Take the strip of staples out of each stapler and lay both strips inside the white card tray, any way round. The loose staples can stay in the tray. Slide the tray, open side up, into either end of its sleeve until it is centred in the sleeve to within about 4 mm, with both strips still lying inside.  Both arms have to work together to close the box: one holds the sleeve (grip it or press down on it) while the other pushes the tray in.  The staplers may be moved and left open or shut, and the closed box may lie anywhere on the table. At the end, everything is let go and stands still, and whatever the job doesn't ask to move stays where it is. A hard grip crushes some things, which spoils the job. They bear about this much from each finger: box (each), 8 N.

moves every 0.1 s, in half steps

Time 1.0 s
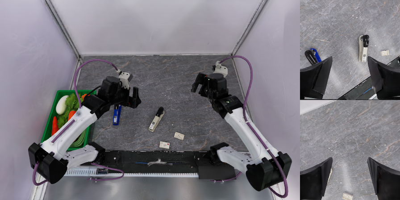C561 R562681371502551586596522485082 L476686356550562561585475454081

L481518512492494508493
L462536523486488513493
L445554534478482520495
L436558540477480523500
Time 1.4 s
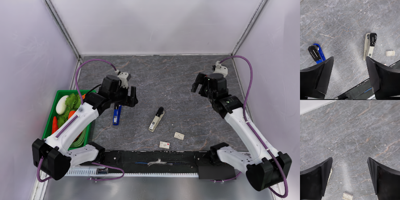C561 R562681371502551586596522485082 L470693359542570557590477462075

L450538532484486518500
L451528534486486519493
L449524539488484518493
L455518538492486516495
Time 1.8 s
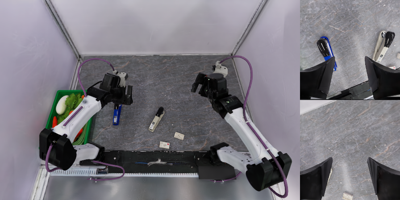C561 R562681371502551586596522485082 L463701363530580552595482473068

L447528540489484520492
L445532539485484521493
L451522538488486518495
L453524537488486518493
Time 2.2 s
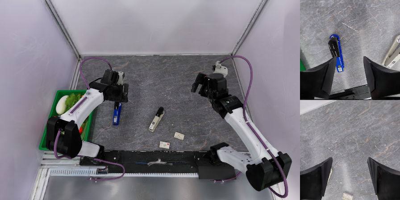C561 R562681371502551586596522485082 L455709367518587546598488483060

L459520530490490517493
L460516530492490516495
L464514528493490514500
L472504521496494510500
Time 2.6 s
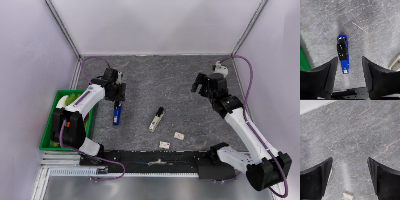C561 R562681371502551586596522485082 L451713370511591541599494488055

L480502519498496510500
L485500517499496507500
L487504516499496507500
L487504514499496507500
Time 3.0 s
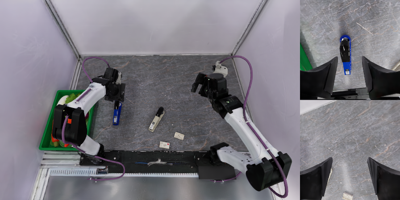C561 R562681371502551586596522485082 L449716371507592539599496490055

L487504516500496506500
L488504518500496506500
L488502518502496506500
L491498519502496504500
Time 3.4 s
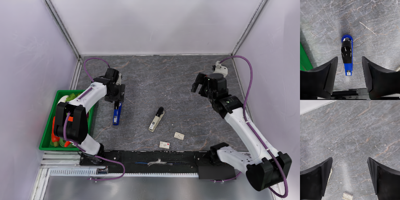C561 R562681371502551586596522485082 L448719371504593536600499492055

L493492518505496502500
L495490519505496502500
L495488519505498502500
L497488519505498502500
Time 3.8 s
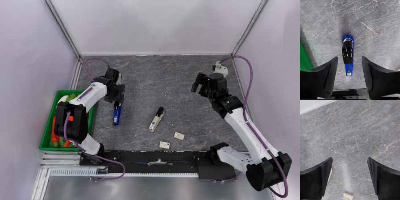C561 R562681371502551586596522485082 L447719371503593536600500492055

L497488519506498500500
L496488517
L498492512
L499494509
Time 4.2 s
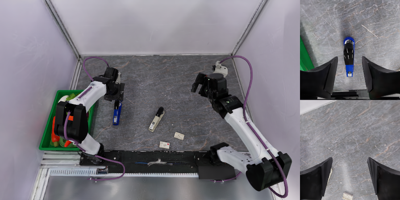C561 R562681371502551586596522485082 L447718373503593537600500493055

L502496504
hold
hold
hold
L498516501
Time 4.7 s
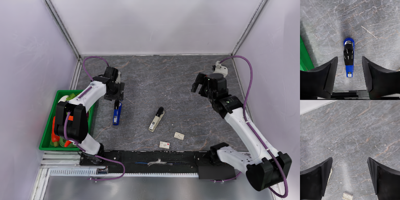C561 R562681371502551586596522485082 L447718373503592538600500493055

L496532502500498500500
L496534502
L495546493496498502493
L495550487494498502493
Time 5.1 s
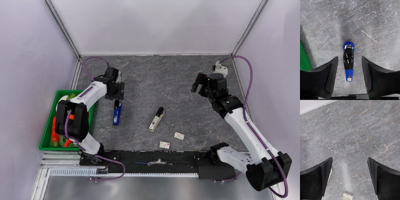C561 R562681371502551586596522485082 L447720375503591540600499493051

L494550485494498502495
L494542485494498500500
L496536486
L496534486
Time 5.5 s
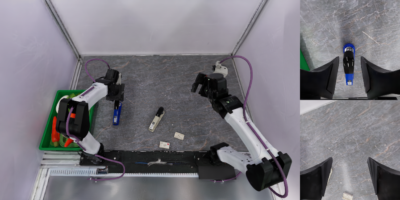C561 R562681371502551586596522485082 L447723376503591540600499494048

L496538484
L494542481494500500500
L496542480494500500500
L496534480494500500491
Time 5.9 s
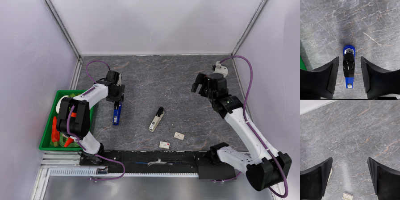C561 R562681371502551586596522485082 L447726376503591540600499494047

L497526484494500500491
L497522484494500500482
L497522482494500500488
L497520482494500500492
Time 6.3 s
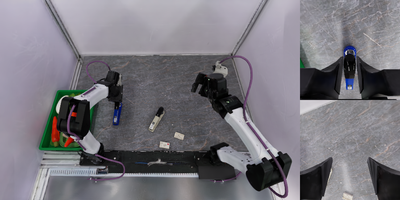C561 R562681371502551586596522485082 L447727376503591541600499494028

L496520480492500501500
L497518482492500501500
L496512486
L498508490496500500491
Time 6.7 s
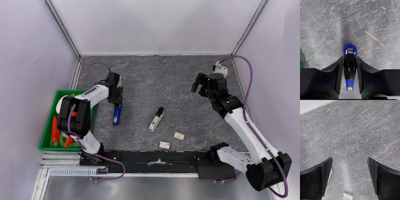C561 R562681371502551586596522485082 L446729374503592539600500494028

L500504494498500501491
L500502496498500501488
L500502496498500501491
L500500496500500500491
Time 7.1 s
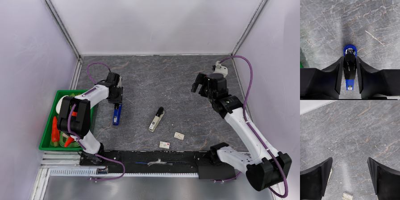C561 R562681371502551586596522485082 L446729374502592539600500494028

L500502496
L500502496
hold
hold
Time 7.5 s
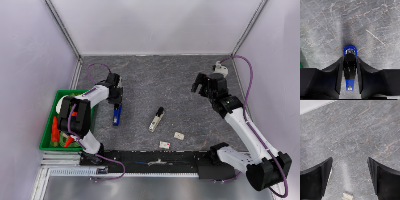C561 R562681371502551586596522485082 L446730373502593538600500494028

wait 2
L520494500500492500490
L537492500500488500490
L546490500500484500490
L540490503499488498490
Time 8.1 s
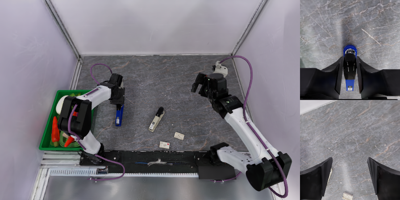C561 R562681371502551586596522485082 L450730372501592538600500498028

L533492506499488498490
L527490512500488500490
L531490511502488499490
L533492512502490499490
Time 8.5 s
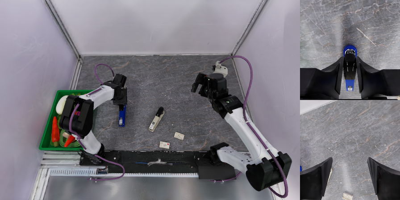C561 R562681371502551586596522485082 L453730372499593538600500503028

L531492511502492499490
L529492512502492499490
L530492514500492500490
L527492512502494499490
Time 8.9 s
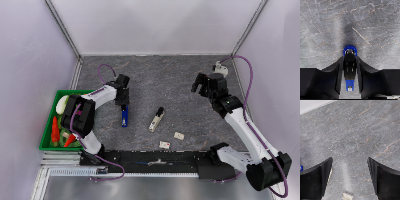C561 R562681371502551586596522485082 L456730371498593538600500506028

L521492513
L514492512
L512492512
L512492512
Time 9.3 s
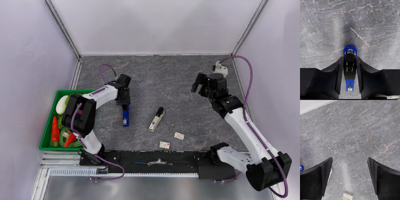C561 R562681371502551586596522485082 L457730372497593537600500508028

L511492511
L508492508
L504494505
L501496502
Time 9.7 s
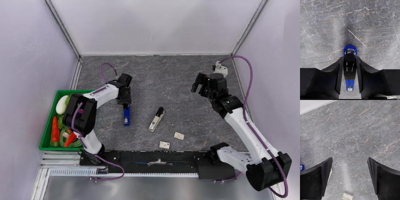C561 R562681371502551586596522485082 L458729373497592538600500508028

hold
hold
hold
L501498502500500500514
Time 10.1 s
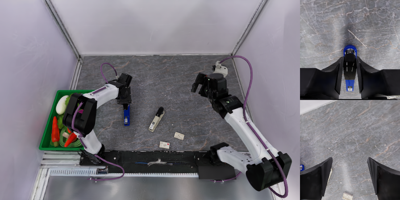C561 R562681371502551586596522485082 L458729373497592538600500508028

hold
hold
L500502500500500500490
L499502498498500501489
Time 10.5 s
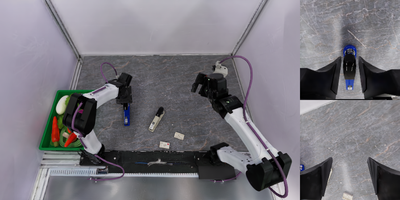C561 R562681371502551586596522485082 L458729373497592538600500508034

L499502498500500500492
hold
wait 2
L500502500500500500506
L500502500500500500506
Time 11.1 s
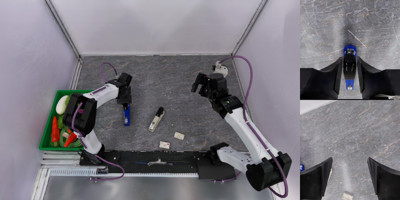C561 R562681371502551586596522485082 L458729373497592538600500508033

L500502500500500500505
hold
hold
hold
L500502500500500500515
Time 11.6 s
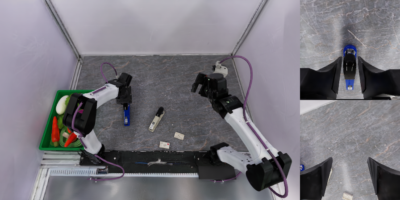C561 R562681371502551586596522485082 L458729373497592538600500508035

L500502500500500500515
L500502500500500500510
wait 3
L500486500
L499470498
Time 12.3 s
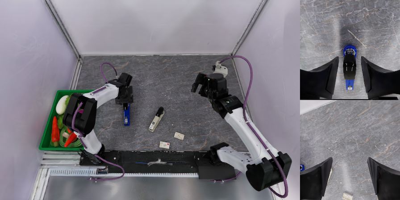C561 R562681371502551586596522485082 L458729373497593538600500508050

R479512496496486500500 L499456498
R457524490491472499500 L500442500
R437534485486458497500 L507426501501504493500
R423540483482450499500 L513414499501506487500
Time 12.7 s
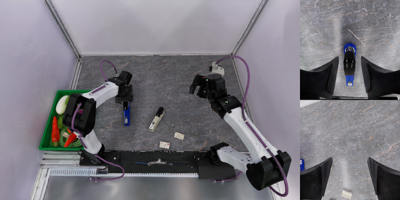C561 R558684370494554584598521493082 L459725373497593537600500508050

R420542480481446497500 L531418491497514473493
R419542478481446497500 L548426484495518463493
R418540476482444499500 L562444478493524457488
R418538476482444499500 L571456477491526454492
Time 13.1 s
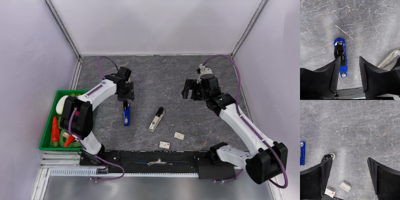C561 R549690368478561576597520511082 L465718372511593535599488502042

R420536475482444499500 L578462478492526451487
R417532474483444501500 L584464482495528448492
R416526477486444502500 L588470487497528447487
R415518479486442504500 L589478489498528444492
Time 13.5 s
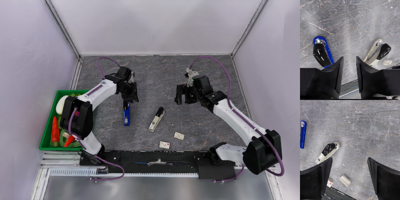C561 R538700364461571559591522534082 L476716369536589528593465493025

R416512481488442503500 L587490485496528445495
R415510479487442505500 L587506479495530446500
R416512477487442505500 L584520478493530447493
R416514475487444505500 L584524478493532447492
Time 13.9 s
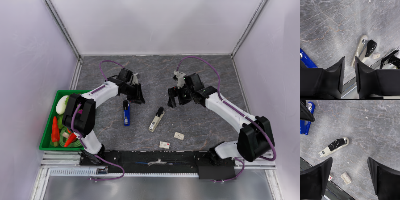C561 R527705361449575541581525553082 L486719367557580519582445486018

R417516474484444504500 L581526481496530443488
R417516474484444504500 L575524483496530443493
R439504480490456507500 L557510485500524454500
R448504479492460506500 L551502487502522458493
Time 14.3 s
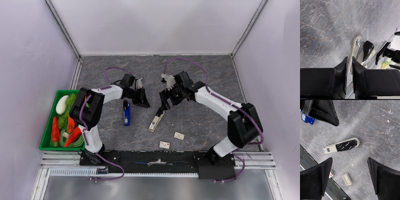C561 R518710360443578524569529567082 L494726365572569510569431481007

R454500478492464506500 L547496487503520460495
R451498482492464506500 L544500486501520461500
R455500482492470506500 L534502483498516468500
R466502482492474506500 L529500481498514475500
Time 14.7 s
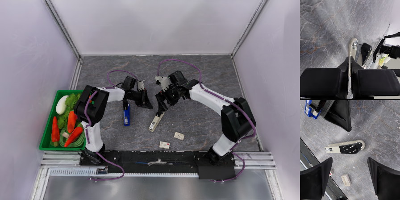C561 R513713358440579513559532574082 L499729365581558505558422477000

R473500483492478506500 L525492483500512478500
R472498486494480507500 L525492483501510482500
R473498488494480507500 L522498480498508486500
R474500485494480507500 L520502481496508486500
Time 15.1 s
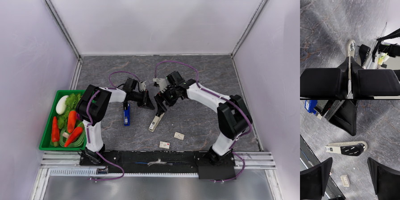C561 R511716357440580507554534577082 L502730364584554504553419475000

R473498488494480507500 L518502481496508486500
R476496489494484507500 L515500483497508488500
R480490489494486507500 L509494485498506490500
R483486490497490508500 L507490486498506490500
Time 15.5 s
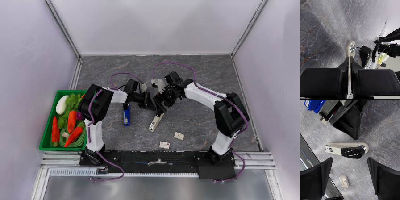C561 R510718357440580503551535579082 L504731363585553503552418475000

R485484489497492508500 L505490487498506490500
R485484491497492508500 L503490486499506492500
R484484492497492508500 L503492486497506493500
R486484493498494505500 L502492488497506493500
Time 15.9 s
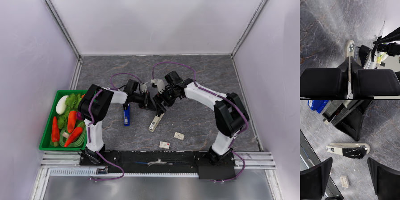C561 R509717356438579502549536579082 L504731362586551502550417475000

R489490494497496503500 L501492493498504494500
R495498493 L500494496
R500502496
R502504499
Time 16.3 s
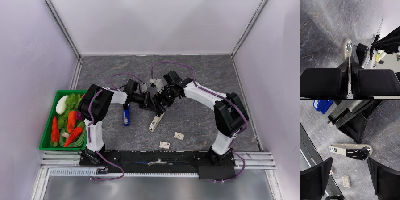C561 R508715355437578500547538580082 L504730361587549500547416475000

hold
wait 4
R500512506503498501500 L507506497501502502500
R498526512503496503500 L517512493499504503500
R498538512503496503500 L525516487499508503500
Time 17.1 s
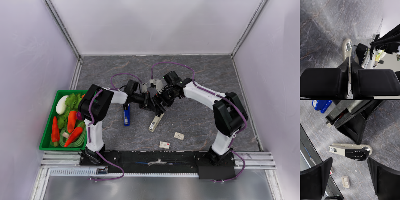C561 R507717356437578499546538580082 L505730360587549499547416475000

R499544509 L531520485499510503500
R502536504 L527514493499508503500
R502534499 L519510505
R503530501 L514506513503502501500
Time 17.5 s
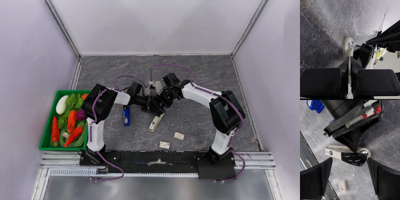C561 R507721356437577499545537581082 L507734357586550494548416476000

R502532499 L513508514
R504530498 L513510514
R505522496 L513510514501500502500
R506516498 L513514514
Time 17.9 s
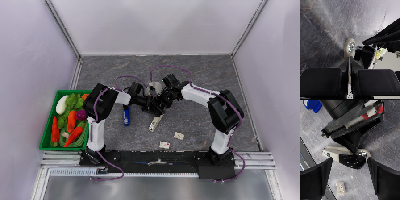C561 R506724357437577499545537581082 L508735357586550493547415477000

R506512498 L512520512499500503500
R505512496 L509520511
R506512493 L507520510502500506500
R505510496 L505520511503498507500
